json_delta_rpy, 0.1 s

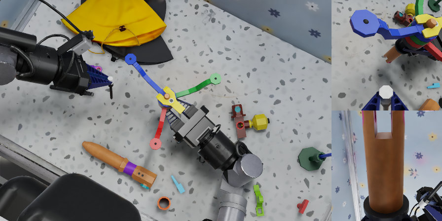R 401 18 172, 26 96 0, -96 26 0, 22. L 361 161 262, 38 -70 -60, -59 -69 43, 13. Camera 191 -101 1317, 16 9 -98, 48 -87 0

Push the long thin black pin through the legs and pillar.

{"right": {"grip": 0.00}, "left": {"position": {"x": 2.9, "y": -11.9, "z": 6.5}, "rotation": {"roll": 1.0, "pitch": -2.5, "yaw": -2.0}, "grip": 0.00}}
